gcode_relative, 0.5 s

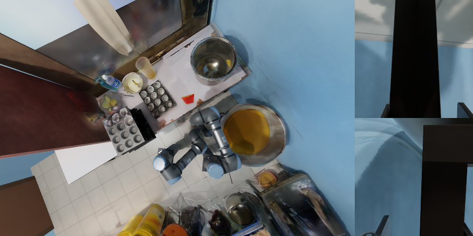R 469 -416 405, 17 -98 11, -98 -17 1, 73. L 467 -405 231, 68 -61 -41, 66 75 -1, 72. Camera 304 -36 1956, 7 14 -99, 10 -99 -13

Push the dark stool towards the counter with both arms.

T1 G91 G1 X9.0 Y5.0 Z0.7 A1.5 B0.4 C0.1 S71.6
T2 G91 G1 X11.5 Y6.8 Z1.3 A0.1 B0.0 C0.7 S71.6
